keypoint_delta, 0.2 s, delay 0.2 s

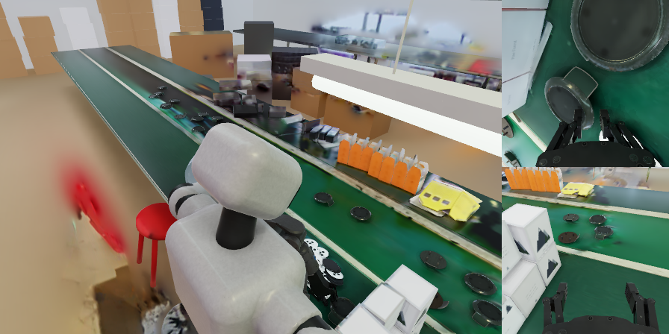R 436 643 196, 54 28 80, 83 1 -56, 72. L 250 846 560, 48 84 -24, -76 54 36, 23. Camera 868, 0 52 85, 100 0 0

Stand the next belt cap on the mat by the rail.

L504459520504502509511496509
